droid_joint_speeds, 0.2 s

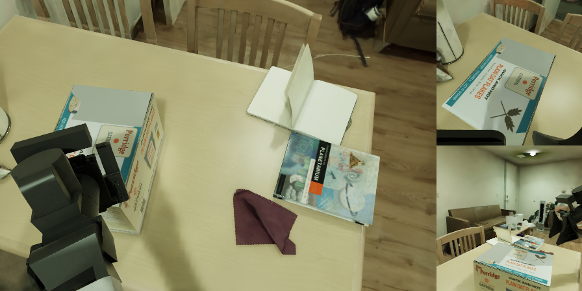R joints 43 87 89 -36 6 4, 320 278 277, 68 49 -55, 58 -81 -1, 71. Camera 145 0 814, 50 14 -85, 27 -96 0

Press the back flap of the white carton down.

[0.01, 0.00, 0.00, 0.00, 0.01, 0.01, 0.04]
